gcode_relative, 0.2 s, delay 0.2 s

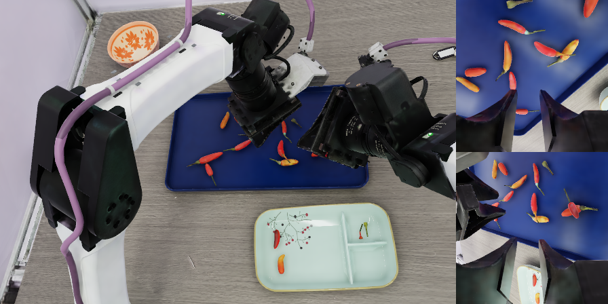R 326 19 93, 54 54 -65, -2 -76 -65, 27. L 365 117 63, 7 -16 -98, -83 -56 3, 29. Camera 0 0 704, 44 22 -87, 10 -97 -20

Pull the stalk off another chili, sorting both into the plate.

T1 G91 G1 X0.0 Y0.0 Z0.0 A0.0 B0.0 C0.0 S28.3
T2 G91 G1 X6.1 Y1.5 Z-3.8 A0.5 B0.1 C-1.8 S30.3
